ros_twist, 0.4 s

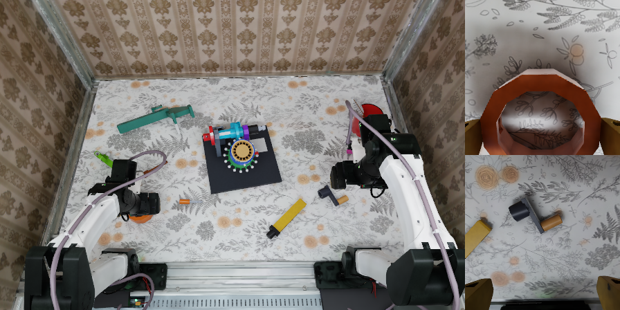R 207 -304 167, 14 1 -99, 0 -100 -1, 76. L 198 304 33, 25 4 -97, 9 -100 -1, 81. Camera -161 0 965, 50 2 -87, 0 -100 -2

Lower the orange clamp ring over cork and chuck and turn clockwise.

right_twist: {linear: {x: 0.000, y: 0.000, z: 0.000}, angular: {x: 0.00, y: 0.00, z: 0.00}}
right_gripper: {position: 0.075}
left_twist: {linear: {x: 0.063, y: -0.070, z: 0.135}, angular: {x: 0.14, y: -0.09, z: -0.53}}
left_gripper: {position: 0.040}
